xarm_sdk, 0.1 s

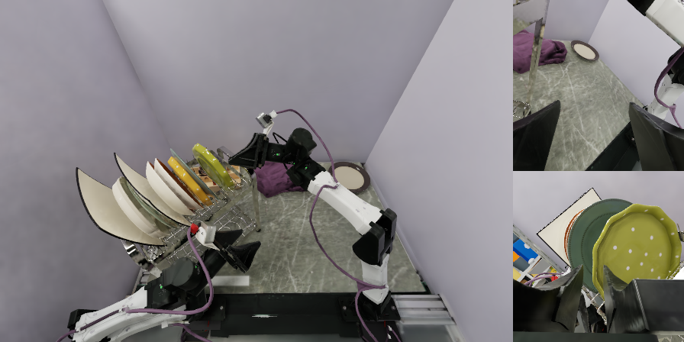R 311 149 483, -2 97 24, 82 16 -55, 28. L 140 117 322, 75 -65 10, -61 -63 48, 88. Camera -101 72 880, 67 2 -74, 0 -100 -3
right.set_servo_cartesian([311.1, 148.5, 483.2, -66.3, -52.9, -18.0])
right.set_gripper_position(266)
left.set_servo_cartesian([140.2, 117.1, 321.7, 78.7, -60.5, 59.2])
left.set_gripper_position(850)

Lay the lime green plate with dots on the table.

right.set_servo_cartesian([307.8, 154.7, 481.3, -66.1, -52.8, -18.8])
right.set_gripper_position(270)
left.set_servo_cartesian([140.2, 117.1, 321.9, 78.6, -60.5, 59.2])
